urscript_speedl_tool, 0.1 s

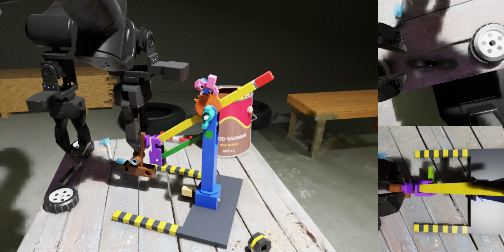R -121 331 608, 2 100 2, -30 2 -95, 12. L -335 412 725, 0 100 -1, -99 0 10, 35. Camera 467, 0 41 91, 100 0 0

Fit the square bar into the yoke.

speedl(in_tool([0.007, -0.001, -0.003, 0.00, 0.00, 0.00]), a=5) # right
rq_move(255) # right
speedl(in_tool([0.000, 0.000, 0.000, 0.00, 0.00, 0.00]), a=5) # left
rq_move(156) # left
